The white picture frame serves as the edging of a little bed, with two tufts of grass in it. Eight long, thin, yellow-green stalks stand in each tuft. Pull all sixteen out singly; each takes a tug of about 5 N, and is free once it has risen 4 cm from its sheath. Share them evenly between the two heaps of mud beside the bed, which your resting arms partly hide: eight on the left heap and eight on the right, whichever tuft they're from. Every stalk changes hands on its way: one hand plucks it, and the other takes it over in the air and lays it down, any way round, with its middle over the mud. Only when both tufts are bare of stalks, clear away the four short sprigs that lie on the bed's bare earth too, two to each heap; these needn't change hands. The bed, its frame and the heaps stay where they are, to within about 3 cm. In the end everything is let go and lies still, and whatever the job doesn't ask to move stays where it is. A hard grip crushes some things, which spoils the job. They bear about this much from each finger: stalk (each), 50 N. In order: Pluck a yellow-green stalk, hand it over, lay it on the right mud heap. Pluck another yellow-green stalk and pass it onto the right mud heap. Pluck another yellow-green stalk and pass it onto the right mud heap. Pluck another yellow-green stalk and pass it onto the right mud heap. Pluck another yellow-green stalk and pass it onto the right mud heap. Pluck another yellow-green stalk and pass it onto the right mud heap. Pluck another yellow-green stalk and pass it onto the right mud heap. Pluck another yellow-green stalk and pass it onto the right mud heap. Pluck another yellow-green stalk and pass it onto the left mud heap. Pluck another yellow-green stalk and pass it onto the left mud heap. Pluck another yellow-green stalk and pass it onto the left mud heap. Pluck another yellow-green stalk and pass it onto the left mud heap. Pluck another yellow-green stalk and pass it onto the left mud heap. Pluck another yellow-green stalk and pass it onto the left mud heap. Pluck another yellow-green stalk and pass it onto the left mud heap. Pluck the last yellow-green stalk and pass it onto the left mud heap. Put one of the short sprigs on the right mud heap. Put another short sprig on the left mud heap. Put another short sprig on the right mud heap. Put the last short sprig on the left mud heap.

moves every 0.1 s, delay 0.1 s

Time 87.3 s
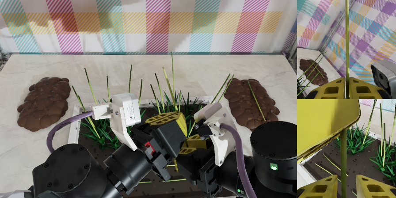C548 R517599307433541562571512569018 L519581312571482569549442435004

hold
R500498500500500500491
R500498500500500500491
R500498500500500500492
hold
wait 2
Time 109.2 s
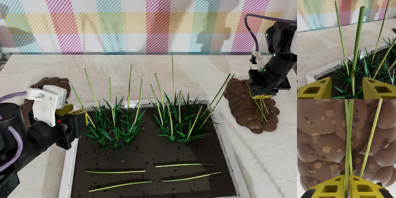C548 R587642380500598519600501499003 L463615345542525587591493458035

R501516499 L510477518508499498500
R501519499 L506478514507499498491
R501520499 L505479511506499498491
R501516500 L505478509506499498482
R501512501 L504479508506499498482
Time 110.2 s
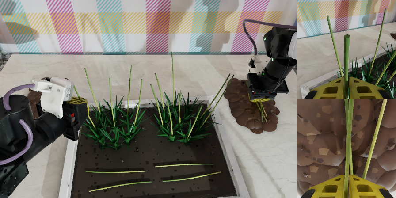C548 R587645379500598519600501499003 L466612348543522587590494457005

R501506500 L499487505504498499500
R500506500500500500518 L499487504504498499490
R500505500500500500518 L498488504504498499496
R501505500500500499513 L498491502503499499496
R505505500 L498491502503499499497
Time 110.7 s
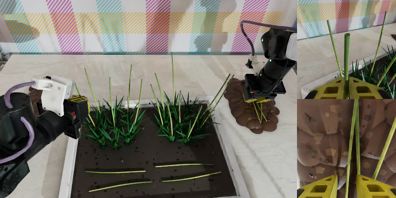C548 R585646379498598519600502500019 L467611349543522588590494457004

R505505500 L499492502503499499497
R505505500 L499492501503499499497
R504490499503499500500 L499474503509499496497
R504475498506496502500 L499455505516499494497
R499451486512492505500 L499435504518499494497
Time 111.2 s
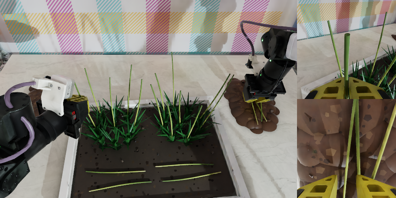C548 R585646379498598520600502500019 L467610349543521588590494458004

R495426473517488507500 L498417503519500493497
R487412455522486509520 L497408499516500495497
R479406449526484511520 L496426493506502498497
R470416442527482512510 L511481483487507501497
R465428441527482512500 L529525480471512504497
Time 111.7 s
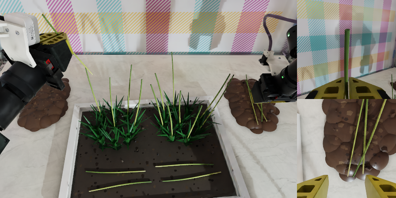C548 R581624359485592535598510514038 L464560348540478589591499459004

R458440440526482512500 L549557474461518504497
R453444440526482512500 L561567467458522503497
R446447441526481512500 L566573460457523501497
R440450441526481512500 L567573455457523500497
R436455440525481512500 L569573451457524500497
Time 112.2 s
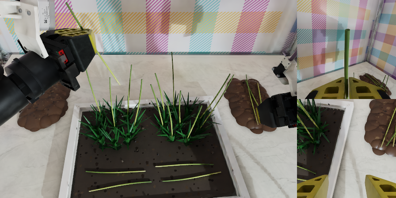C548 R565608332466578553592515536038 L487561335562496579577481439004

R436459439524483513500 L570572450458525500497
R438462440523485514500 L568572453460524501497
R442463441522489514500 L566574454461523503497
R450464448521494514500 L552569461466520505497
R457465455520498514500 L541560466471517506497
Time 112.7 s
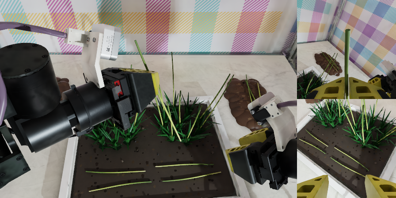C548 R536598300437558552570513570038 L513570318582509556554453430004

R474467474517506514500 L524550477478512507497
R486468490514512514500 L514544482483509508497
R501469509511517514500 L508542487486508509497
R506472514508515513500 L507542487488507509497
R508478515505512510500 L507542488489507510498
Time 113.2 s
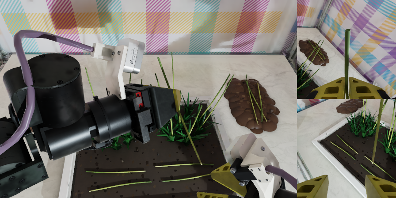C548 R526595288431548555565508576038 L517572316585512552549445433004

R507481510504508509500 L507542488489507510498
R505482507503506508500 L505540489490507510498
R504482506503505508500 L503537491491505510498
R503484504503503508500 L500532493493503509498
R502486502502501506500 L498527495494501507498
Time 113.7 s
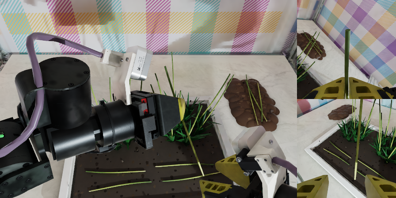C548 R527592291434543562571509570038 L519577313587518546547442433004

R501491500501500504500 L498520497496500506498
R500497500 L498510499498500503498
L499502501
hold
L499498502
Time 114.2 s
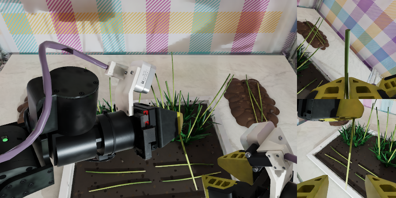C548 R528590292433539563571511569038 L519583312586524544549442435004

L499499502
L499499502
L500498501
L500498501
L500497501
L500497501
L500497501
R492505509498501502500 L500498501
R484510518495502504500 L500497501
R475517525494502505500 L500497500
R467525523493499504500 L501498500
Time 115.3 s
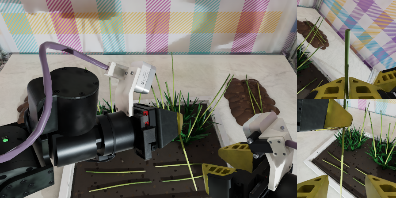C548 R527590298436538567575515564038 L519583312586525544549442435004

R466523518494496503500 L500498500
R468515515497496504500 L500498501
R473509512499496505500 L500498501
R477509510500496504500 L500498500
R485508505499497502500 L501498500
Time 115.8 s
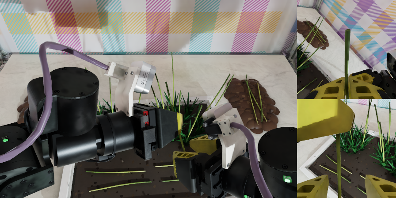C548 R517597305435540564575519563038 L519583312586525544549442435004

R490507501499497501500 L500498500
R494505498
R495507498
R496508498
R496508499
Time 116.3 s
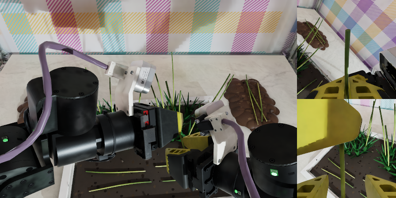C548 R515596306433539564574521564038 L519583312587524544549442435004

R497509499
R498508499
R500505499
hold
hold
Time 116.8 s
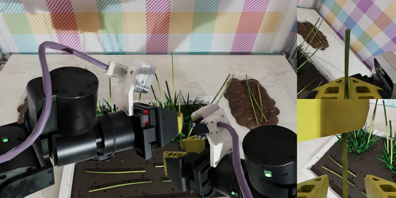C548 R514598306433541562573521565038 L519583312587524544549442435003

hold
R500500500500500500491
R500500500500500500491
R500500500500500500482
R500500500500500500482
R500500500500500500484
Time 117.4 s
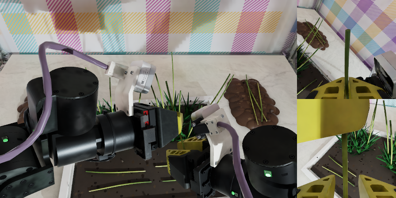C548 R514598306433541562573521565015 L519583312587524544549442435003

R500500500500500500490
hold
hold
hold
hold
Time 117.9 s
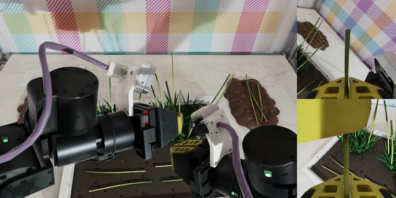C548 R514598305433541562573521565003 L519583312587524544549442435003

hold
R501500501500501500496
hold
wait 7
L500499500500500500524
L500499500500500500524
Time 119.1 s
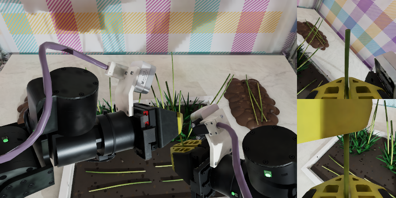C548 R514598305433541562573521565001 L519583312587524544549442435009

L500499500500500500516
hold
hold
hold
R512500506499501497499 L494499498502499501511
R525500512497502496499 L488498496504498503512
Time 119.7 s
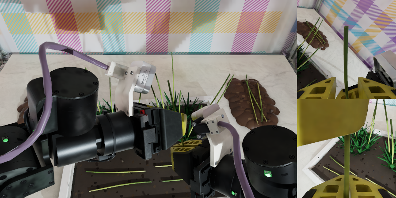C548 R515598306433541562573522564001 L519583312587524544549442435027

R546497522492504493499 L476501499507495505507
R559491524488503491499 L466506503510493508500
R563484524486502491499 L459519511511490512500
R560484518484498491499 L455527520512489515500
R556493515480495490499 L453532524512488516500
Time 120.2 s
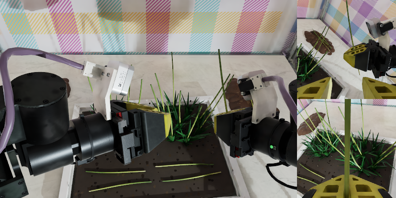C548 R542592325452550572588522543001 L508582313583520553556454431035

R554500514477494490499 L453532524513489516500
R551504516476495491499 L454530521513490516500
R549505518477496492499 L455526521514491515500
R545511523478497493499 L457522520515492513500
R542519529478500493499 L458519520516492512500
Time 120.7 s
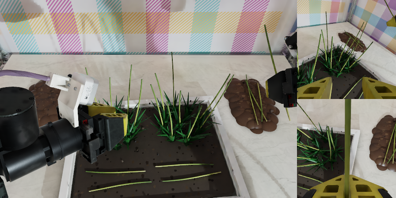C548 R570593343468573560594518528001 L488594323568526569574477436035

R533534534477502493499 L463515522517494511500
R528542538477504492499 L467512524518495511500
R522550540478506490499 L481509530517497509500
R519554541480508489499 L494510534514498507500
R514558539480509489499 L507507532510501504500
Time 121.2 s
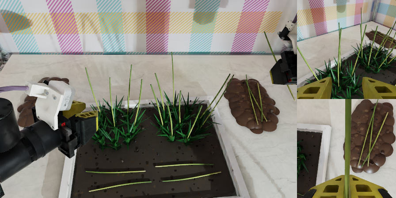C548 R582608362479588543597515518001 L475601333557522579582496442035

R511560540481510490499 L512503528508501502500
R508560533482510490499 L512492522508501499500
R507560523482511490499 L512486520508501498500
R504549509485509492499 L509481515507501497500
R501538501487508494499 L507480511506500497500
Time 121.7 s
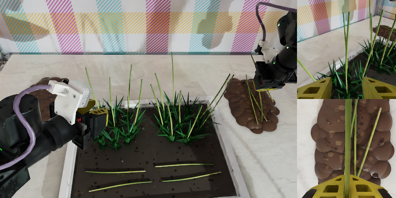C548 R586634379494596526600505504001 L478608341556524580582502442035

R500521494491505496499 L505483508505500498500
R499508495494503497499 L504487506504500498500
R498503495495502498499 L504489506503500498500
R497502495495501499499 L504490506503500498500
R496502495495500499499 L503492505
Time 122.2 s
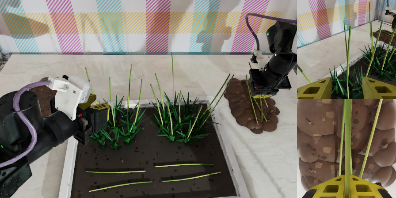C548 R587641380499598521600501499001 L478605342556520580582503442035

R495503494495500500499 L502495503
R495505492494500500499 L501498501
R497506490494500500499
R499505492495500500499
R500502494
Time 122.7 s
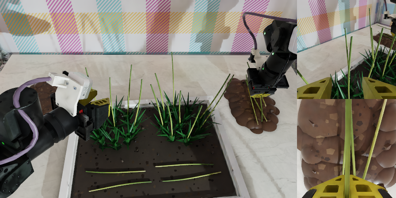C548 R586641380500598519600501499001 L479603343556518581582504442035

R501500498
hold
hold
hold
hold
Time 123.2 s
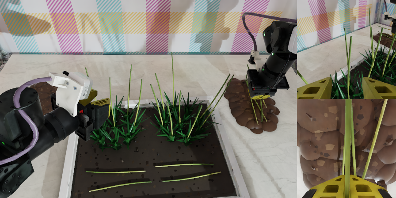C548 R586641379500599517600501498001 L479604343556518581582504442035

hold
L504502505
L508503510500500501500
L512504514
L512502516
R500503501 L511501517502499501500
R499507501 L511500517
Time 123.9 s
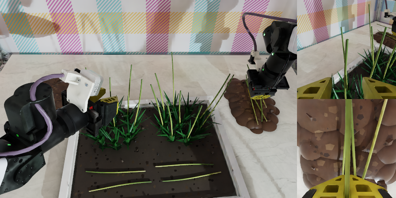C548 R586642379500599517600501498001 L484606348557520580581504441035

R499512500 L509500514
R500516500 L507499511503500501500
R500518499 L503499507502499501491
R500519499 L500499504502499501491
R500515500 L499499502502499501482
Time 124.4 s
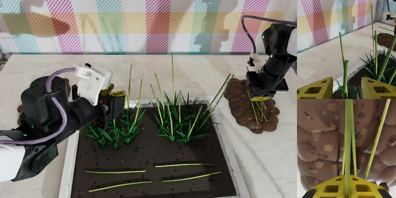C548 R586644378500599516600501498001 L487606352557519580581504441028

R500511500 L499500502502500501482
R500508500 L499501501501500502485
R499508500 L499501501501500502492
R500508499
R500508499
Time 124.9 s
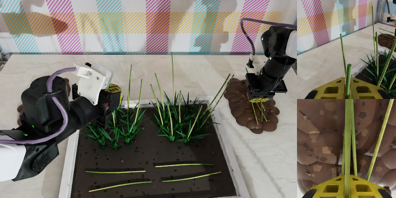C548 R586645379500599516600501498001 L487606353556518580581506442004

R500507499
R499507499
R499506499500500500519 L499501500500500500496
R500506499500500500519
R500506498500500500514
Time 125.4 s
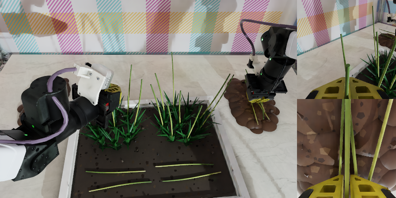C548 R587646379502599517600499498018 L487606353556518580581506442003

R496506498
R496506498
R496505498
R495491497503497503500 L502481501506501497499
R495476496506495505500 L503462502512501493499
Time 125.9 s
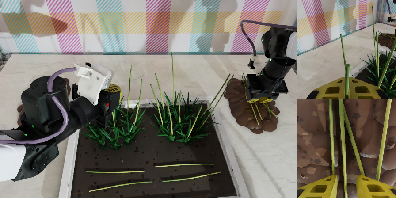C548 R588646379502599517600499498019 L487606353556518580581506442002

R490451484512490508500 L505440502514501492499
R483427473517485511500 L506418502517501491499
R479412457522484513520 L507398501517501491499
R476406453528483513520 L506379498518501490499
R469418445528483513510 L500386480510503487499
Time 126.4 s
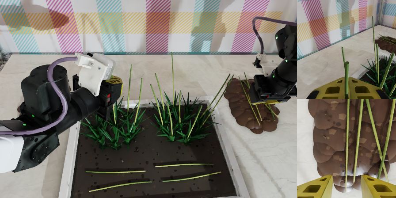C548 R584632366492596526599506509034 L488595355557514581581507442002

R464431443527482513500 L491426462496506489499
R457441443526482513500 L509492446476511490499
R452445442526481514500 L532531438465516488499
R445448442527481514500 L553548433460519486499
R439451441527481514500 L556553433458518485499
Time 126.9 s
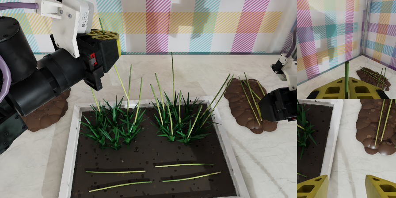C548 R570611336472582549594515530039 L498566336571501571570488430002

R434455441526481514500 L550552438460514486499
R435458441525483514500 L544545444462511485499
R436461442523485515500 L533538457468507488499
R441463443522488515500 L525533470474504490499
R449465449521493515500 L511522486482500494499
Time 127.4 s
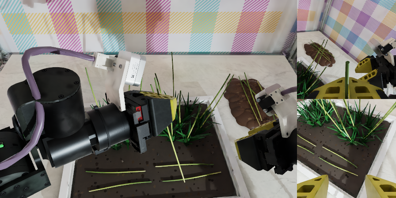C548 R543600307444562555577514562039 L518579314585513551550451428002

R456465456520498515500 L502514495489497496499
R471467474517505515500 L497508500493497497499
R484468490514511515500 L497508499495497498499
R500469508510516515500 L497509499496498499499
R504472513507514513500 L497510498496498500499
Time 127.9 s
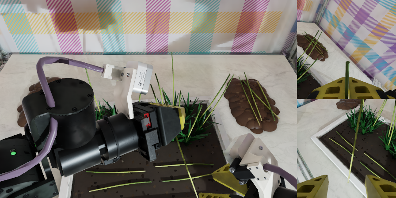C548 R527597288431550552564507577039 L519580313585513551548444433002

R506476513505511512500 L497509498497499500499
R504479509504508510500 L498505498
R502481505503505509500 L498501499
R502482504503504509500 L499497499
R501484502502502508500 L499497499
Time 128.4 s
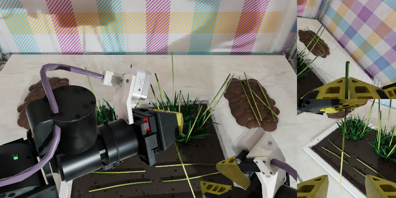C548 R528594291435545562571507570039 L519583313584515551550442435002

R500487500501501506500 L499497499
R499493500501500503500 L499497499
R499496499 L499497499
R500497499 L499497499
R500498499 L499498499
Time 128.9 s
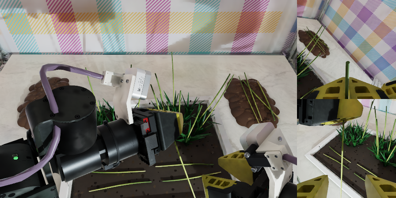C548 R528590292434540563572510569039 L519583313585515551549442435002

R501498499
R501498500
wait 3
R490504506499500501500
R479510513498501502500
R469516519497500502500
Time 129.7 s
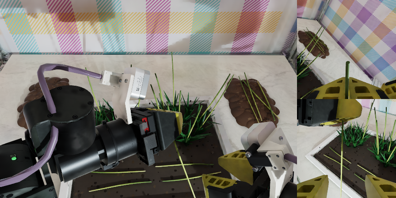C548 R527590293434539564573511568039 L519582313585514551549442435002

R462524520496499501500
R464525518497497501500
R468519516498496502500
R474513513499496503500
R478511511500495502500
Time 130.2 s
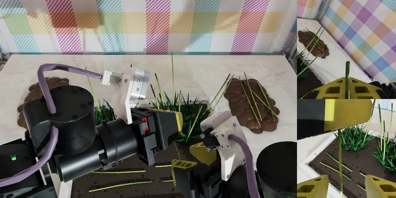C548 R516596302436540566575514564039 L519582313585514551549442435002

R485510505500495501500
R491511501500496500500
R494510499500496499500
R495512498499497498500
R496514498499497497500
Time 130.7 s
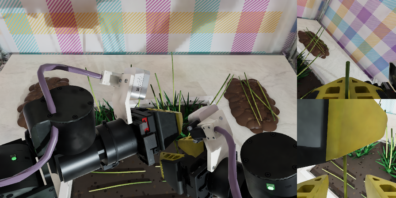C548 R513595304434538565574516565039 L519582313585514551549442435002

R497514498498497497500
R497513498498497497500
R498508499
R499504500
hold
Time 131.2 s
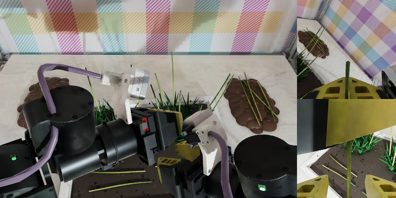C548 R512599303434541563573515567039 L519582313585514551549442435002

hold
hold
R501500501500501500491
R501501500500500500491
R501500500500500500482
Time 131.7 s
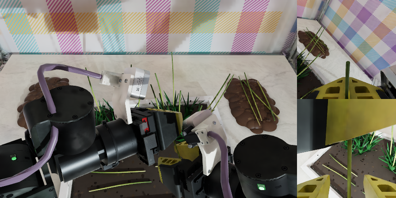C548 R512599303433541563572515567031 L519582313585514551549442435002

R501500500500500500482
R500499500500500500484
R500499500500500500490
R500499500500500500495
hold
